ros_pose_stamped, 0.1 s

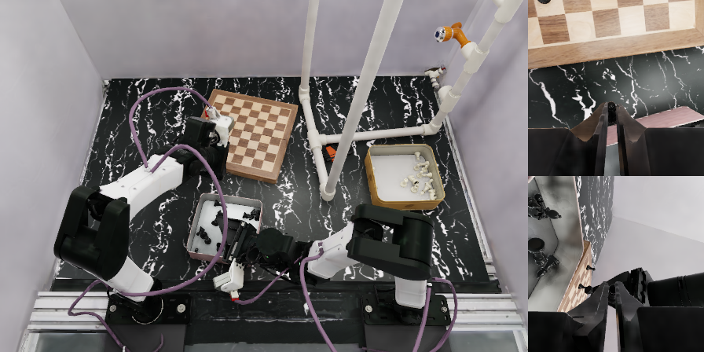R 179 132 117, 38 89 -25, -6 29 95, 8. L 344 143 96, 56 -32 -77, -38 -92 11, 7. Camera -188 22 969, 51 1 -86, 1 -100 -1
right_pose: {position: {x: 0.1787, y: 0.1322, z: 0.1173}, orientation: {x: 0.090, y: 0.786, z: 0.587, w: 0.174}}
right_gripper: {position: 0.0077}
left_pose: {position: {x: 0.3436, y: 0.1433, z: 0.0961}, orientation: {x: 0.925, y: -0.168, z: 0.322, w: 0.115}}
left_gripper: {position: 0.0074}

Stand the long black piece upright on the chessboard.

right_pose: {position: {x: 0.1788, y: 0.1319, z: 0.1170}, orientation: {x: 0.090, y: 0.786, z: 0.587, w: 0.174}}
right_gripper: {position: 0.0000}
left_pose: {position: {x: 0.3899, y: 0.1350, z: 0.1226}, orientation: {x: 0.850, y: -0.205, z: 0.458, w: 0.160}}
left_gripper: {position: 0.0000}
